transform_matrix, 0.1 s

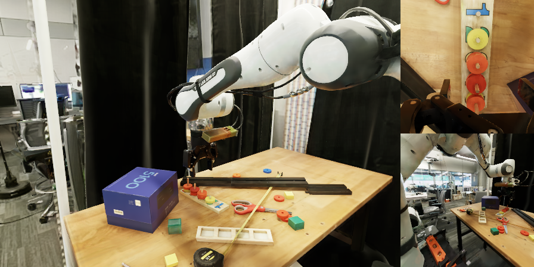R 721 -69 109, 0 0 -100, 1 100 0, 81. Camera 135 492 462, 70 -67 -24, -70 -72 -3
matrix: -1.000 0.008 -0.001 0.721 0.008 1.000 0.002 -0.069 0.001 0.002 -1.000 0.109; gripper: 0.081

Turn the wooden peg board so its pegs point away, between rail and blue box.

done
